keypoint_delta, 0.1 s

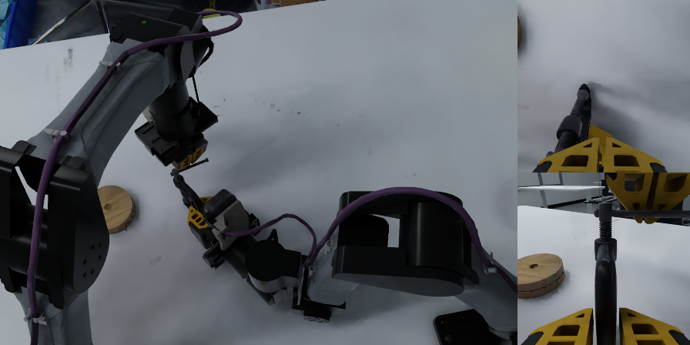R -94 750 309, -68 7 73, 73 0 69, 13. L -112 692 368, 5 99 -9, 76 2 65, 0. Camera 806, 0 90 44, 100 0 0

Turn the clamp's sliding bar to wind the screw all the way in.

R502506499503506500483505484 L522501470497500495495500497
